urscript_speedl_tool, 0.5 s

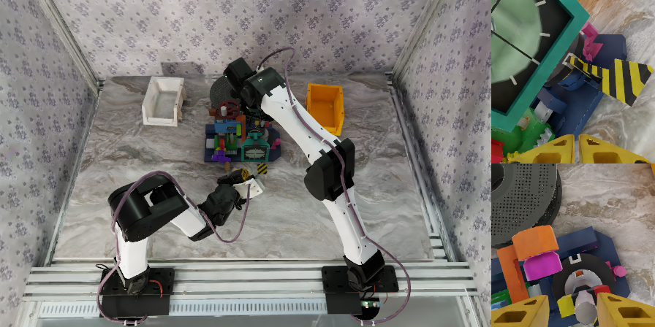R 34 761 610, 11 87 48, 96 4 -29, 27. L -16 878 465, 41 27 87, 55 69 -47, 0. Camera 947, -1 87 49, 100 1 0

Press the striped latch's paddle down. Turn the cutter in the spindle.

speedl(in_tool([-0.001, 0.014, 0.004, -0.01, -0.02, 0.01]), a=5) # right
rq_move(182) # right
speedl(in_tool([0.000, 0.000, 0.000, 0.00, 0.00, 0.00]), a=5) # left
rq_move(255) # left
